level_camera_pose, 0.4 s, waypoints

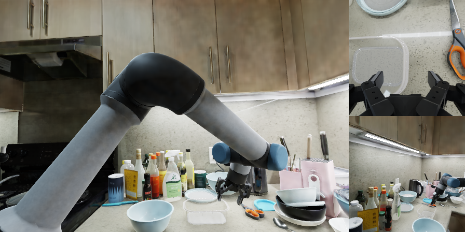R 225 312 756, -21 92 34, 97 23 0, 76. Camera 395, 0 -8 100, 100 4 0
R556578439479592534597523500076

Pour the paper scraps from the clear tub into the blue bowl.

R558568436479591535598522500085
